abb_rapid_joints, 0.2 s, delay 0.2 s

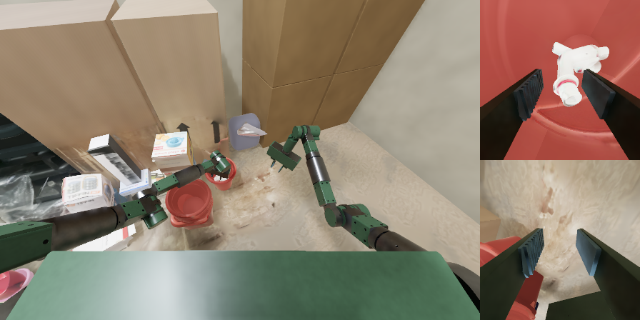R joints 137 -95 -94 -56 6 97 45, 661 -193 241, 9 12 -99, -60 -78 -15, 42. L joints -124 -101 144 -42 -8 69 -33, 684 151 118, 21 11 -97, -27 -95 -17, 50. Torso joints 234. Base. Camera 139 1 972, 62 1 -79, 0 -100 -1
T_ROB_R: MoveAbsJ [137.0,-95.0,-93.8,-55.6,5.6,97.0,44.8], vmax, fine, tool0;
T_ROB_R: g_MoveTo 42.1;
T_ROB_L: MoveAbsJ [-124.4,-101.3,144.1,-41.6,-8.1,69.1,-32.7], vmax, fine, tool0;
T_ROB_L: g_MoveTo 49.5;
Set_torso [234.4];
Set_base [0.0,0.0,0.0];

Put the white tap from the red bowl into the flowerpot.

T_ROB_R: g_MoveTo 41.5;
T_ROB_L: MoveAbsJ [-123.8,-100.0,144.2,-49.6,-8.1,75.2,-33.5], vmax, fine, tool0;
T_ROB_L: g_MoveTo 48.5;
Set_base [0.0,0.1,0.0];
